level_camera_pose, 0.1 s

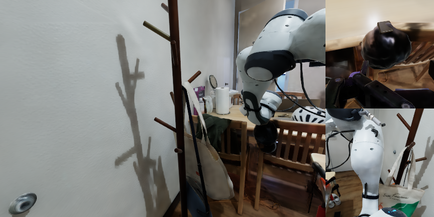R 647 352 899, 59 65 47, 66 -5 -75, 88. Camera 502, -2 24 97, 100 10 0
R662588475559565547566495425088

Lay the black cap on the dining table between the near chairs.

R664587479563560548565492424088
